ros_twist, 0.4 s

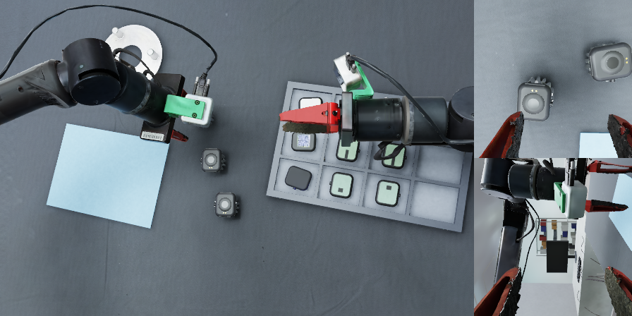R 441 -159 218, 3 100 0, 0 0 -100, 54. L 483 34 108, -5 -23 -97, -98 21 1, 57. Camera 298 -215 852, 15 21 -97, 0 -98 -21

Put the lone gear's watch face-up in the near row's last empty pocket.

right_twist: {linear: {x: 0.000, y: 0.000, z: 0.000}, angular: {x: 0.00, y: 0.00, z: 0.00}}
right_gripper: {position: 0.054}
left_twist: {linear: {x: -0.198, y: -0.058, z: 0.023}, angular: {x: 0.14, y: -0.01, z: 0.30}}
left_gripper: {position: 0.059}
